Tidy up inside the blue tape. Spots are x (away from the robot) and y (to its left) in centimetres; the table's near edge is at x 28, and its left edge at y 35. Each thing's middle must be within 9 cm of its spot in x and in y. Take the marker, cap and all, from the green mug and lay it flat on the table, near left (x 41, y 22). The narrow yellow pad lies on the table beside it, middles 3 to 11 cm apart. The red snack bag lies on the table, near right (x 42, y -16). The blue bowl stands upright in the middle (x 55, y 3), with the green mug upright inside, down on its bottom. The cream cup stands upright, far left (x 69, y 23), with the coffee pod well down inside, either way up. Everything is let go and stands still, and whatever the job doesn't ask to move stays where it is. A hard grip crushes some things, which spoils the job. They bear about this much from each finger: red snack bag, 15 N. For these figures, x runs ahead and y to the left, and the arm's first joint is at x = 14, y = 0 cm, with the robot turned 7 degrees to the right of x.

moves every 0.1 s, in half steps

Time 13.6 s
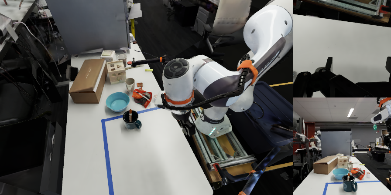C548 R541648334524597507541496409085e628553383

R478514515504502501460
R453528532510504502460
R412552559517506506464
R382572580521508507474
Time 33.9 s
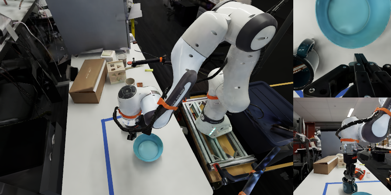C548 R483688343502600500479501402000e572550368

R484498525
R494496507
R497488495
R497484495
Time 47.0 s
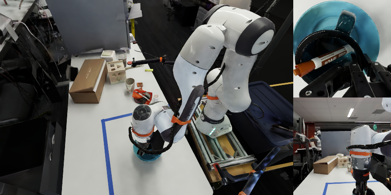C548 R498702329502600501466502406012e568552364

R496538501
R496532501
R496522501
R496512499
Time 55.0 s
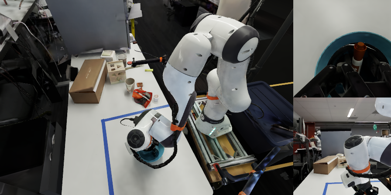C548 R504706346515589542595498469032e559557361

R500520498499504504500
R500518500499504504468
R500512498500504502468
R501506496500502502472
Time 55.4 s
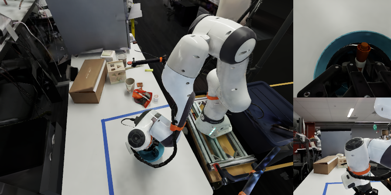C548 R504709347515590541595499468018e558557361

R499500496500500502482
R499500496500500500483
R499500496500500500483
R499500496500500500483
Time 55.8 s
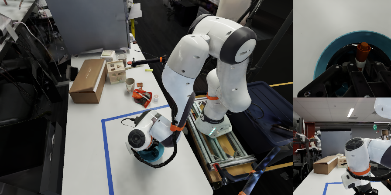C548 R504709346515590542595499468017e558557361

R499500496
R499500496
R499500496
R499500496
R499500496
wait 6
R500488502
R501476506
R502466509
R502454511
R505444514
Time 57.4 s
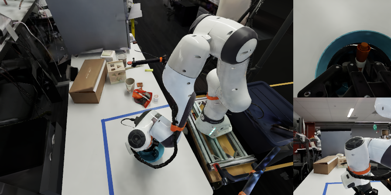C548 R504707346514590541594500467017e559557361

R508436516
R512428519
R517424523
R520414528
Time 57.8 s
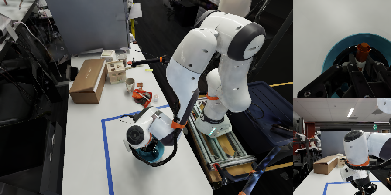C548 R502701346514590541594501466017e563554362

R525408531
R529412526495494495490
R535418519491490496490
R540434504481480495490
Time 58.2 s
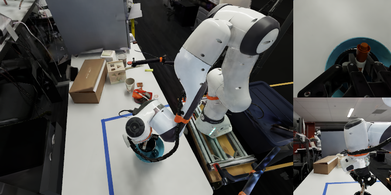C548 R502691346513591539595500469017e572551364

R545446492473474493490
R549462475465464491490
R550474465461458492490
R563498443457444490490
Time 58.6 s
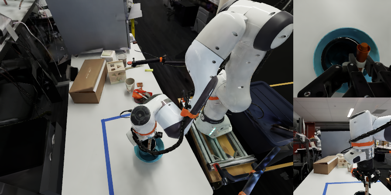C548 R507687340512596525599492485017e581548366

R574514425454434487490
R588538410455424483490
R593552405455418483490
R595566414456418485490
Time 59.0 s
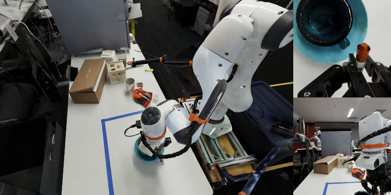C548 R518693324515599506596484525017e583548365

R593578422458418486490
R591584438459426490490
R587586447461430492490
R584586459462438495490
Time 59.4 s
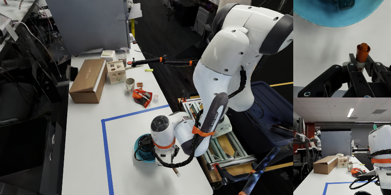C548 R532705312521597492579488560017e577550360

R580584466464442495490
R570578474468450494490
R561574478472454495490
R539564485481468495490
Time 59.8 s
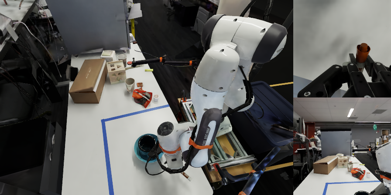C548 R544717307527595483562496578017e568555353

R521554489486478497490
R504540493490488500490
R497530495492492500490
R495516497492494500490
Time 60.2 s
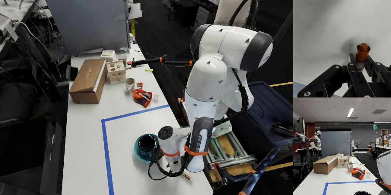C548 R546724306529594482557498582017e560559350

R495506497494496501490
R497500497494496501490
R497496497496496501490
R498494500496496501519
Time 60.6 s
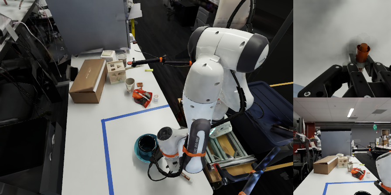C548 R546725306530594482557498582017e559560350

R498494500496498501519
R498494501496498501518
R498496501498498501510
R499496504
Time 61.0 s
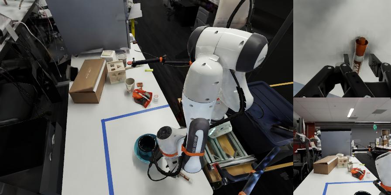C548 R545724306530594480556500583036e558560350

R500496502
R501496502
R501496502
R501496502
R501496502
R501496502
R501498502
R503498503
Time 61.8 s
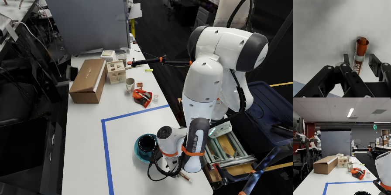C548 R545724306529594480556500583036e559560351

R503498503
hold
hold
hold
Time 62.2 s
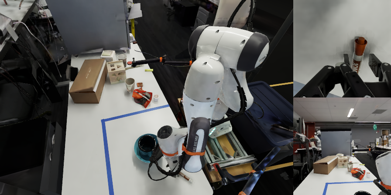C548 R545724306529594481556500583036e560559351

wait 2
R500484500
R500468500
R495450513502504500500
R491438527504506501500
R474422566509512504500
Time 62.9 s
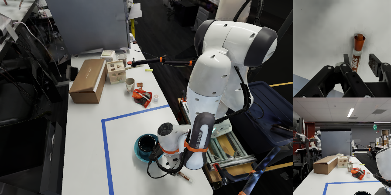C548 R543719307527594480557501582036e565556354

R458410603515518508500
R445406633520524509500
R441406648522528510500
R440414654522530510500
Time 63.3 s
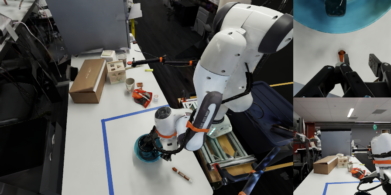C548 R534707324519597486565498576036e580549363

R438422652523530508500
R437436649521530505500
R433446646522530503500
R426458651520530501500
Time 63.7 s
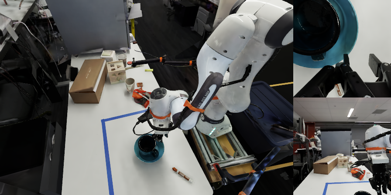C548 R523697346513599493576495565036e591546370

R417468653519532498500
R404478658519534498500
R394486664519536497500
R389494666522536495500
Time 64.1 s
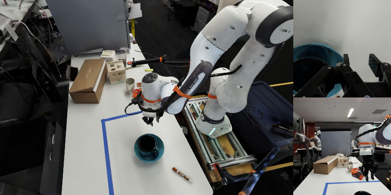C548 R510692369509600499585493551036e590547373

R388502670525538492500
R386510672529540491500
R383514673531540491500
R383516675535542490500
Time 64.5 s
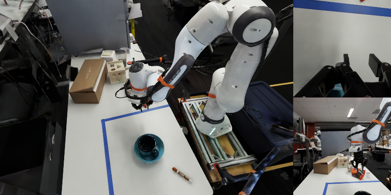C548 R495689393509599510594488533036e579548377

R384518680537542491500
R385520684542544490500
R386520688544544490500
R387524693547542493500
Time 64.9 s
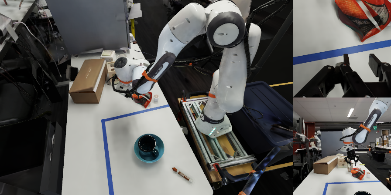C548 R480688417514596525598483511036e564554381

R388526695549540493500
R394528698552534496500
R396530699556530497500
R406530683554526497500
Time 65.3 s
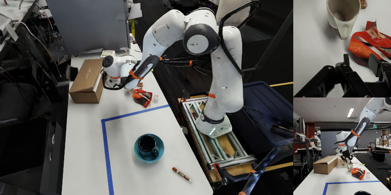C548 R465688442518589542598484491036e549563386

R416528667552522498500
R432526636544516496500
R446524612538512497500
R466520580528510495500
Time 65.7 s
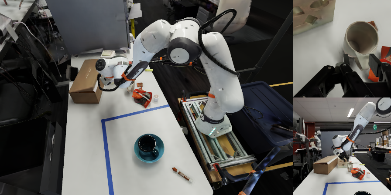C548 R456690458521581555598488482036e538573387

R480514557522506495500
R492512541516504494500
R498508534514504495500
R502508533514504495500
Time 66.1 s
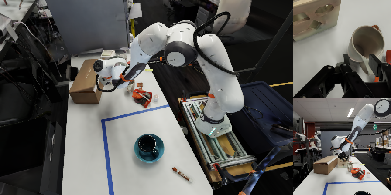C548 R454691461521579557597488480036e535576387

R505510532514504495500
R502514525511502497500
R500512516507502498500
R498508508
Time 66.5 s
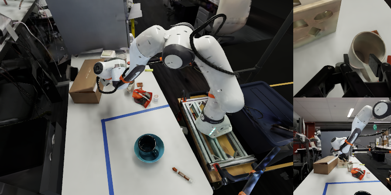C548 R455692464524576560597487478036e533578387

R499500504
R500496500
R502494499
R502496499
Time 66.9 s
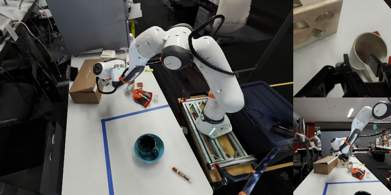C548 R454692465524576561597487478036e533579388

R505498497
R505498497
R505498497
R505498497
R505498497
R505498497
R507506506
R509514515
R512528528
R512540536
R508550541
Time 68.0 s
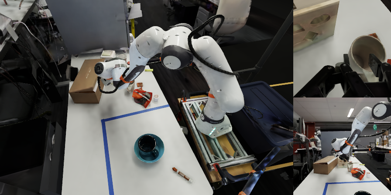C548 R457694468525575561596486476036e533580389

R506558543
R501558537
R500554535
R495546530
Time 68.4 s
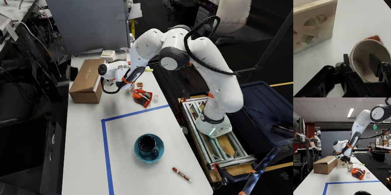C548 R459700472526575560596486477036e531582391

R491540527
R487530519
R484522515
R483518512
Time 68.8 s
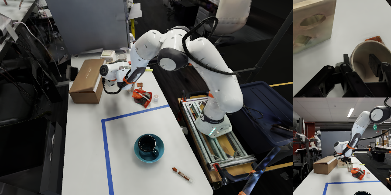C548 R460703474526576560596486477036e531584392

R483516510
R485514511500498502464
R490512508500498502464
R493508504500498500468
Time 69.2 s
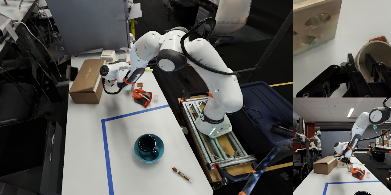C548 R459704475524576560597487478017e530585393

R496504501500500500478
R498500500500500500487
R500498498500500500491
R503498497500500500491
